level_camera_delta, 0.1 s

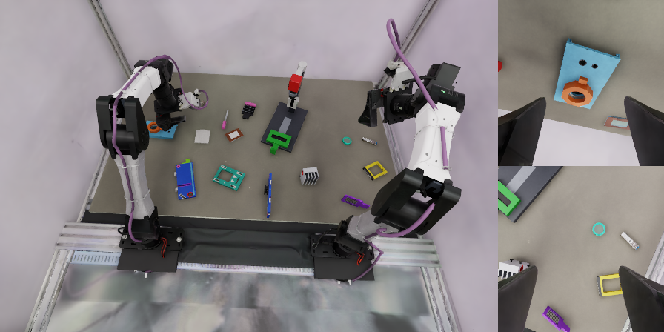R 395 611 523, -26 68 68, 95 4 31, 88. L -305 783 643, 4 99 11, 20 10 -97, 88. Camera 869, 1 87 49, 100 -2 0

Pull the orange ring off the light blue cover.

L507514497492519505500
